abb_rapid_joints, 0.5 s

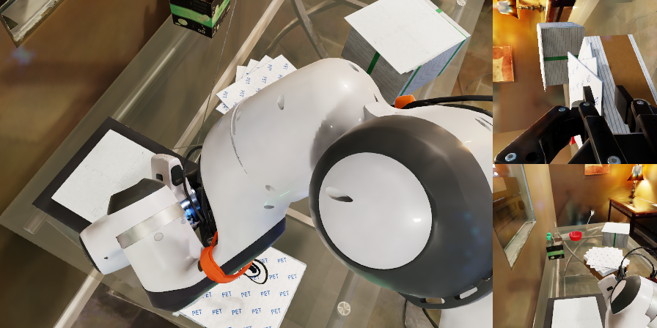R joints -3 47 46 -125 -102 74 70, 518 123 95, 59 -78 -23, -14 18 -97, 28. Camera 151 201 801, 45 -6 -89, -3 -100 6
MoveAbsJ [-3.2,47.3,45.6,-125.4,-101.9,73.6,70.1], vmax, fine, tool0;
g_MoveTo 27.5;

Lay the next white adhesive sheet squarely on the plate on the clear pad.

MoveAbsJ [-5.4,47.2,44.5,-125.3,-103.8,76.1,69.2], vmax, fine, tool0;
g_MoveTo 28.0;
